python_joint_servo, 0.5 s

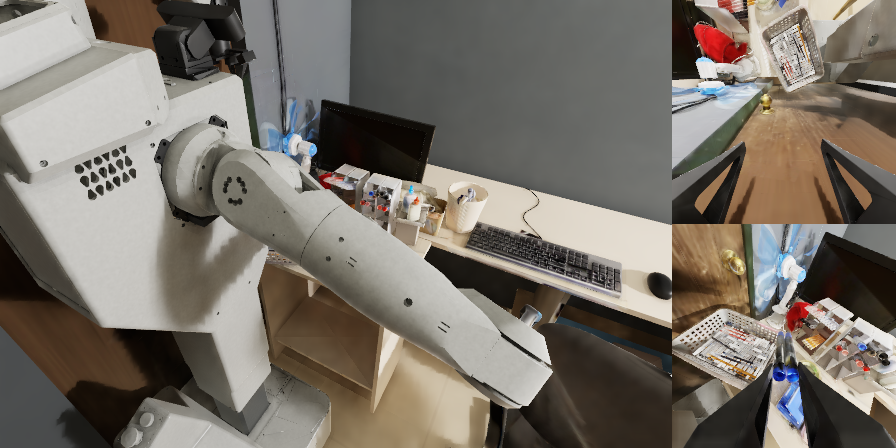R joints 26 -75 17 152 -42 -23 -21, 320 -119 238, 70 57 -44, 69 -69 21, 29. L joints 2 190 -5 -125 97 -10 58, 393 213 489, -1 -3 -100, -100 1 1, 89. Camera -375 -568 832, 68 38 -62, 49 -87 0
right.servo_j([0.455, -1.302, 0.304, 2.656, -0.727, -0.401, -0.359])
right.gripper.move(0.029)
left.servo_j([0.034, 3.321, -0.085, -2.187, 1.689, -0.181, 1.010])
left.gripper.move(0.089)

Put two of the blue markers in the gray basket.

right.servo_j([0.231, -0.984, 0.592, 2.561, -0.540, -0.571, -0.151])
right.gripper.move(0.000)
